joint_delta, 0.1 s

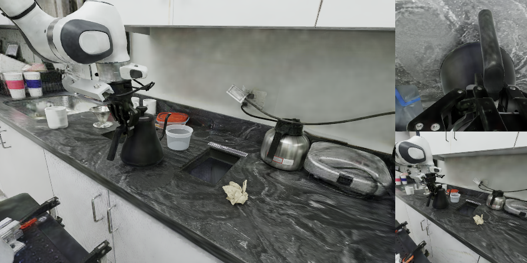R joints -1 -23 4 -162 1 148 5, 396 19 123, 15 -1 -99, 6 100 0, 19. Camera 11 -469 369, 80 47 -36, 54 -84 8

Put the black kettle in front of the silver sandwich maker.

R500463499518503445496481
